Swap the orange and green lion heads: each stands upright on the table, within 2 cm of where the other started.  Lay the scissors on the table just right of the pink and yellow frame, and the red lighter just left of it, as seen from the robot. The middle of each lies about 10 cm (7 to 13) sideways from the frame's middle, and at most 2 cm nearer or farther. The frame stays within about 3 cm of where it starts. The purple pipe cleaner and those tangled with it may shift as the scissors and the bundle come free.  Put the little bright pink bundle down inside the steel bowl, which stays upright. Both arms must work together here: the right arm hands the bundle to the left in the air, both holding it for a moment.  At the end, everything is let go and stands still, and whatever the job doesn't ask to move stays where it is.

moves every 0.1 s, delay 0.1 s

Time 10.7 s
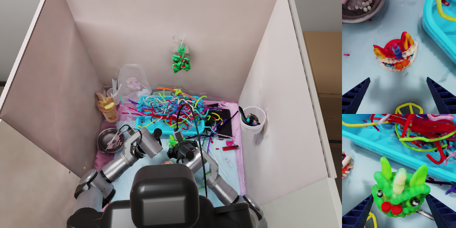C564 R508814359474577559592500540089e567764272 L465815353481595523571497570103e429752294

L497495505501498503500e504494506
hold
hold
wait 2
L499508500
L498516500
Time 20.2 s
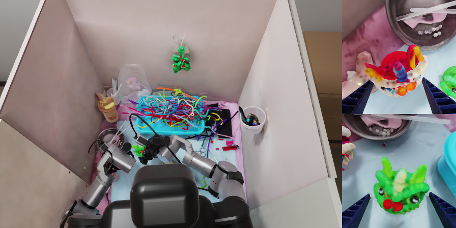C564 R461827358442577528544500590103e550753301 L432820337475594523568500573087e413763269

R507460498
R505464500501500501460
R503474501501500501460
R502486501500501501460
R500493502500501501461
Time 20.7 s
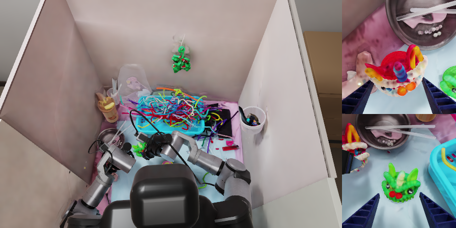C564 R464813356442577528544500590064e557750302 L432820337475594523568500573087e413763269

R500497502500501500474
R500498502500501500489
R500497502
R500498502
R501498502
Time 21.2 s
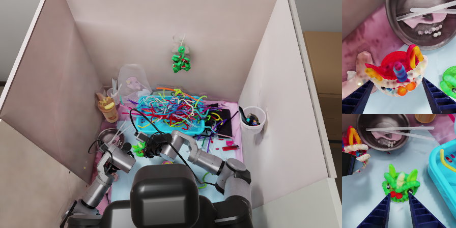C564 R464813356442577528544500590032e557750302 L432820337475594523568500573087e413763269

hold
hold
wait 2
R511507498500496495500e503496504
R544522494499488481500e510485513
R587534490496480465500e517471522
